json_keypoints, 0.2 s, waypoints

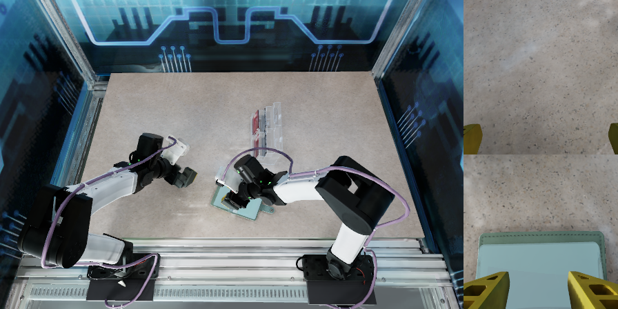R 225 11 21, 23 60 -77, 94 -35 0, 41. L 304 164 66, 51 -40 -76, -62 -79 0, 93. Camera -169 -12 933, 51 1 -86, 1 -100 -1
{"right": {"points": [198.1, -60.3, 113.8, 196.5, 22.2, 21.5, 253.8, 0.5, 21.4]}, "left": {"points": [242.3, 212.7, 157.3, 269.0, 119.7, 66.6, 338.8, 208.5, 66.4]}}

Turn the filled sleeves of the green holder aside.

{"right": {"points": [191.7, -74.9, 148.6, 190.5, 8.1, 56.8, 247.3, -13.4, 56.8]}, "left": {"points": [242.3, 212.7, 157.3, 269.0, 119.6, 66.7, 338.8, 208.5, 66.5]}}
